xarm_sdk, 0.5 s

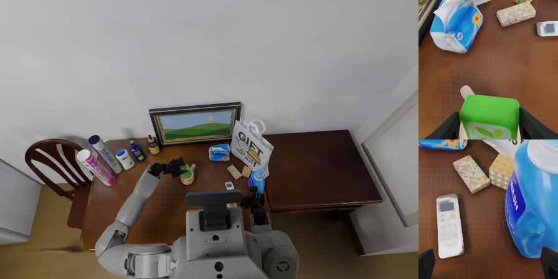R 359 -239 177, 78 1 -63, 0 -100 -2, 89. L 560 140 199, 30 -74 -60, -95 -28 -13, 49. Camera -86 16 1476, 55 -3 -83, -8 -100 -2
right.set_servo_cartesian([358.6, -239.4, 177.2, -177.9, -50.9, -1.8])
right.set_gripper_position(842)
left.set_servo_cartesian([560.2, 140.1, 198.5, -168.1, -52.0, -83.0])
left.set_gripper_position(462)

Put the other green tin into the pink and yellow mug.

left.set_servo_cartesian([567.5, 139.8, 189.8, -164.9, -51.9, -85.6])
left.set_gripper_position(319)
